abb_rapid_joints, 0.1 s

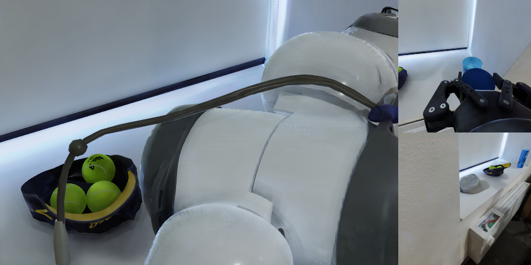R joints -37 40 -11 -88 98 141 64, 646 -540 238, 88 -8 -47, -9 -100 0, 77. Camera -123 -2 919, 73 -24 -64, -32 -95 0
MoveAbsJ [-37.1,39.9,-11.1,-88.1,97.6,140.8,64.1], vmax, fine, tool0;
g_MoveTo 77.0;

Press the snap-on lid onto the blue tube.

MoveAbsJ [-36.2,43.3,-10.9,-83.2,96.7,142.1,66.8], vmax, fine, tool0;
g_MoveTo 36.8;
